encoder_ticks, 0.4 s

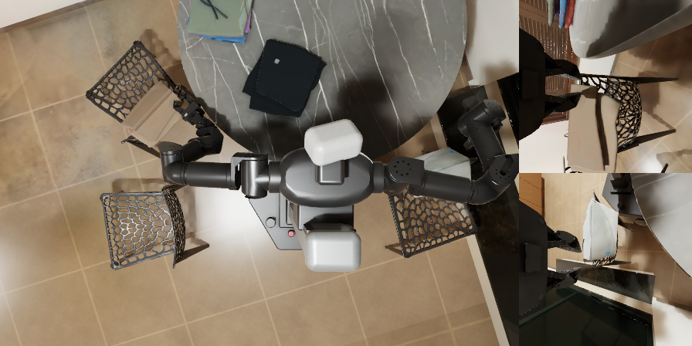R joints -72 -102 98 -110 -26 76 49, 118 -659 118, -34 -21 -92, 40 -91 6, 37. L joints -15 79 -80 -103 -77 47 -48, 330 577 4, 54 57 -62, -73 68 -1, 29. Camera 37 180 2004, -2 2 -100, 0 -100 -2
1234,890,3161,795,1747,2914,2605,37,1883,2943,1143,878,1175,2585,1505,29

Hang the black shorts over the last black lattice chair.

1234,890,3161,795,1747,2914,2605,38,1891,3008,1134,769,1134,2610,1442,37
